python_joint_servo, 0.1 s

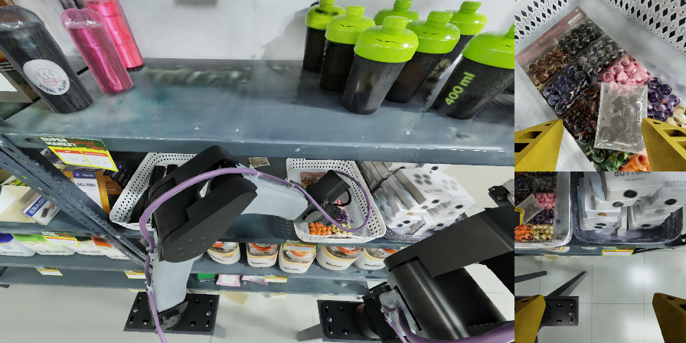R joints -79 68 73 -89 -27 -79, 110 -395 222, 46 0 -89, 2 -100 1, 93. L joints -58 113 68 -4 -14 -10, 294 -166 52, 54 -42 -73, -66 -75 -7, 67. Camera -57 27 584, 67 2 -74, 4 -100 0
right.servo_j([-1.374, 1.190, 1.269, -1.548, -0.472, -1.373])
right.gripper.move(0.093)
left.servo_j([-1.016, 1.966, 1.178, -0.062, -0.242, -0.169])
left.gripper.move(0.067)

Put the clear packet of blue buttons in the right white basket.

left.servo_j([-0.941, 1.756, 1.019, 0.034, -0.319, -0.271])
left.gripper.move(0.093)
